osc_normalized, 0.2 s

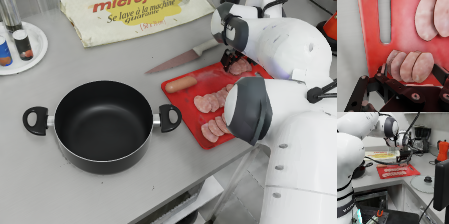R 784 -167 11, 8 -3 -100, -42 91 -6, 87. Camera 9 199 857, 57 -12 -81, -6 -99 10

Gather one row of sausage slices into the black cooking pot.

[0.000, 0.000, -0.011, 0.059, -0.008, 0.002, -1.00]
